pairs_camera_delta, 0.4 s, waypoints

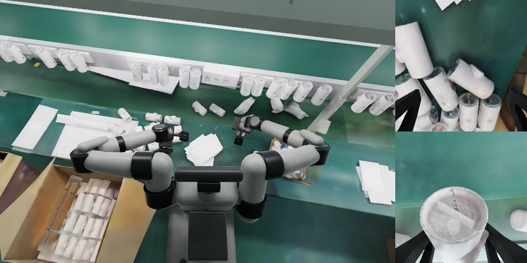R 246 -26 1260, 10 11 99, -96 -26 13, 51. L -150 67 1149, 0 48 88, 0 88 -48, 89. Camera 1177, 0 -48 -88

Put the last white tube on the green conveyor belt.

R: position x=+43 y=-31 z=+25 rotation rx=+0.9 ry=+0.9 rz=+1.2 grip=-19
